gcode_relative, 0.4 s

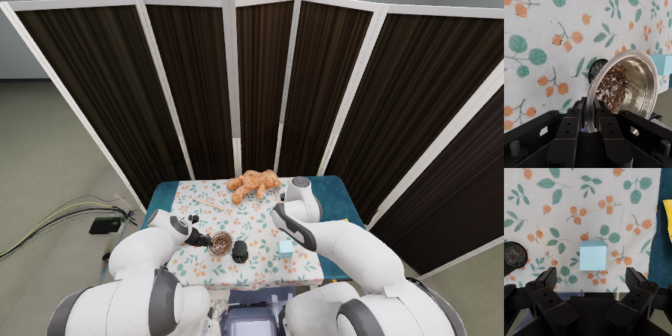R 354 -204 240, -1 0 -100, 2 -100 0, 85. L 297 192 160, 0 -57 -82, 0 -82 57, 8. Camera -120 -7 1131, 70 -2 -71, -2 -100 1

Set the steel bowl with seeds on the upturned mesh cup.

T1 G91 G1 X0.0 Y0.0 Z0.0 A0.0 B0.2 C0.0 S85.0
T2 G91 G1 X1.1 Y-54.9 Z0.4 A0.1 B-0.2 C0.1 S0.1
